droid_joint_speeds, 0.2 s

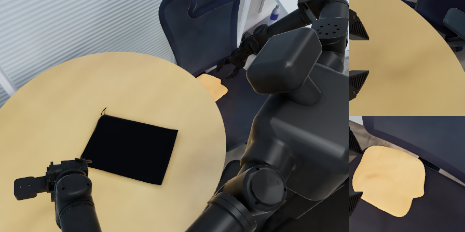R joints -71 -83 119 -93 -174 -8 -13, 386 -510 -80, 41 5 -91, -89 -21 -41, 56. L joints 71 100 59 -107 154 4 70, 471 461 118, 19 24 -95, 77 -64 -1, 48. Camera 23 483 1008, 32 -47 -82, -83 -56 0

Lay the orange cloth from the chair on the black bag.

[1.36, 0.33, -1.21, 0.33, -0.40, -0.36, 0.29, 0.52, 0.00, 0.00, 0.00, 0.00, 0.00, 0.00, 0.00, 0.55]
